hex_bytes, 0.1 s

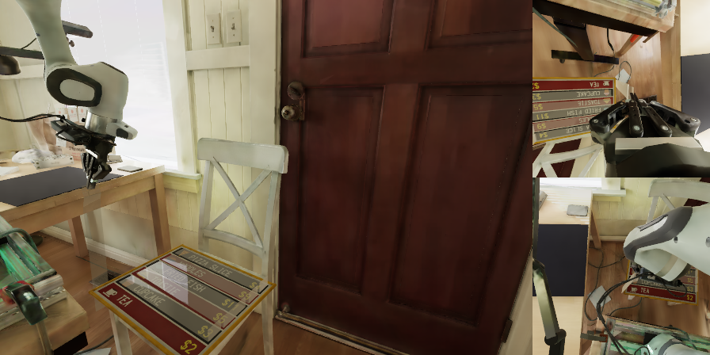R -522 246 756, -34 94 -3, -80 -27 53, 2. Camera 325, 0 29 96, 100 1 0

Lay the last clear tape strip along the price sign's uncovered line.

7FA77C84D811800802FFB
